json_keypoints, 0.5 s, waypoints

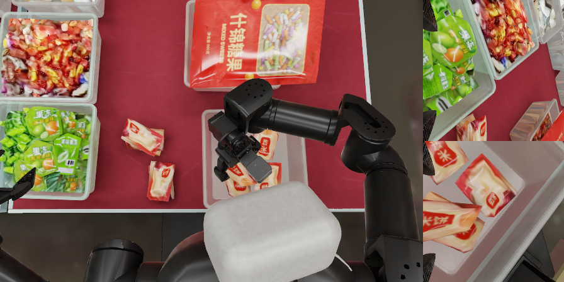R 249 -21 114, -24 -21 -95, -66 75 0, 92. L 262 567 234, 71 -36 -61, -47 -88 -3, 92. Camera 151 67 1124, 17 0 -99, 0 -100 0
{"right": {"points": [277.6, 4.5, 227.5, 285.7, -62.9, 113.6, 211.7, 21.7, 113.8]}, "left": {"points": [177.2, 609.4, 307.6, 235.8, 517.0, 233.0, 288.4, 616.3, 235.9]}}

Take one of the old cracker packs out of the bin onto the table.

{"right": {"points": [271.7, 14.4, 216.1, 285.3, -52.1, 102.3, 206.3, 27.8, 101.6]}}
